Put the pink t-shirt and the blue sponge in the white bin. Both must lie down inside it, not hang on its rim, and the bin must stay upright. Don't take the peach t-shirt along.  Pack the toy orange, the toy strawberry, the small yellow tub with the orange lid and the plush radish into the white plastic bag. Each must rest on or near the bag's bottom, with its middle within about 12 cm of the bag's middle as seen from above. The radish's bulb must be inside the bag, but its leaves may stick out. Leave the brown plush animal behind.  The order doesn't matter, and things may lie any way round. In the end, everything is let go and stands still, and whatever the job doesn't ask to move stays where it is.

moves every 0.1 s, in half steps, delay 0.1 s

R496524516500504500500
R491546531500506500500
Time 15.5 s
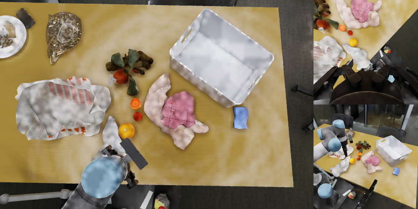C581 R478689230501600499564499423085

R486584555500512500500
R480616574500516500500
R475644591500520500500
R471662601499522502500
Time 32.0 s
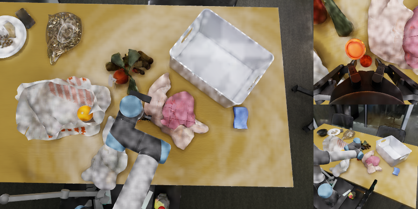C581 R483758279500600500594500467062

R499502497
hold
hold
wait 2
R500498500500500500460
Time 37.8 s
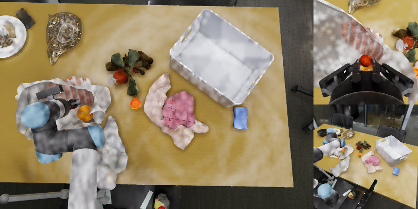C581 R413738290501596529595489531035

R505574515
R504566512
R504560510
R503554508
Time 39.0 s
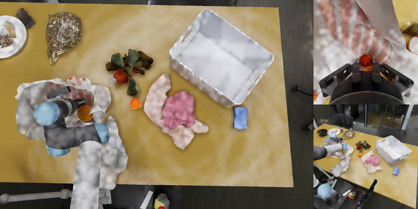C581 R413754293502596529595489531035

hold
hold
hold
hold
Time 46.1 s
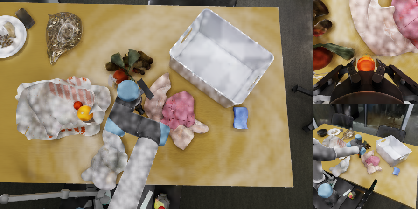C581 R481757293500600500558500419065

hold
hold
hold
hold
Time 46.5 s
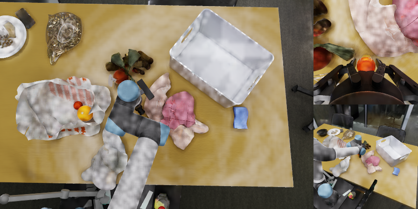C581 R481758293500600500558500419065

hold
R500498500500500500460
R500498500500500500460
R500498500500500500460
hold
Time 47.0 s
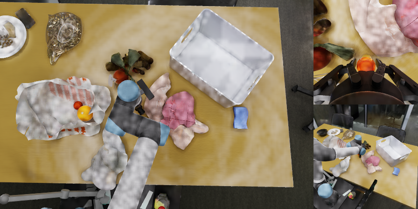C581 R481758292500600500558500419058

R500498500500500500460
R500498500500500500460
R500498500500500500460
R499498502500500500460
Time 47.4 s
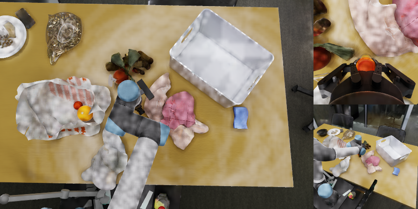C581 R481758292500600500558500419040

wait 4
R500474500
R500446500
R501402498
R501364498
R496332494
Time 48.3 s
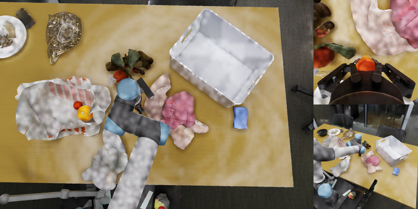C581 R481753293500600499559500419040

R491312490501502498490
R464316466
R441326443501504498490
R409366412
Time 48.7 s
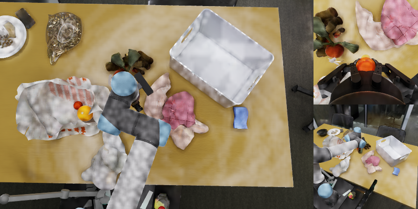C581 R479732291500600499558500419040

R385404387502504501490
R367442371
R357470360500504500490
R346488360
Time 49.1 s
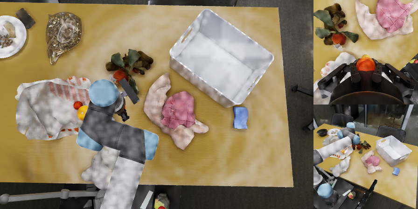C581 R467719280500600500557500418040

R340498364500506500490
R327504389
R316508410
R306510450500504500490
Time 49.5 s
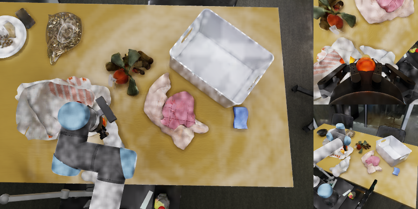C581 R447717265500600500555500417040

R302514482
R301516510500504500490
R303518531
R319516539500504500490
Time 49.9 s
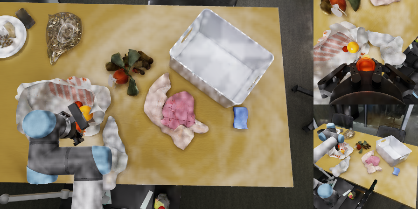C581 R424719261500600500554500416040

R335516542
R363514538
R384512534
R418510524
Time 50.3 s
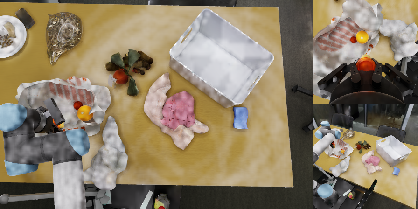C581 R404720266500600500553500415040

R448506515
R470506509
R487504505
R494504504
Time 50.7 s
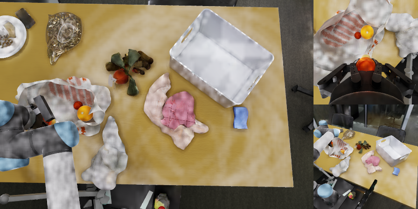C581 R397721268500600500553500415040

R497502503
hold
hold
hold
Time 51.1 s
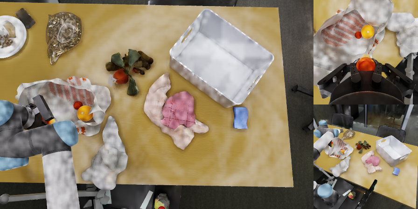C581 R396721268500600500553500415040

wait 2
R500528500500502500490
R500554500
R500590500
R500620500
R499626497
R499622497
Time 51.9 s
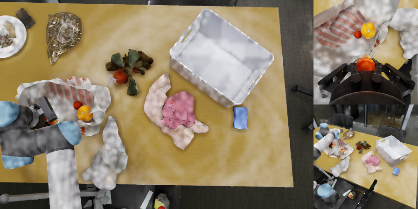C581 R395730269500600500552500415040

R500608496
R500594496
R500580496
R500570496
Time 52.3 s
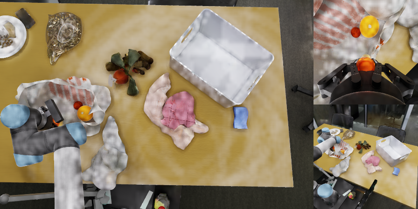C581 R395743269500600501552501415040

R502562496
R502556496
R502552496
R502548496
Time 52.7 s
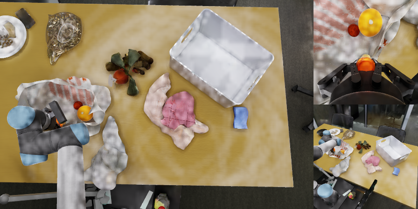C581 R395750269500600501552501415040

R502536496
R502526496
R502516496
R502510496
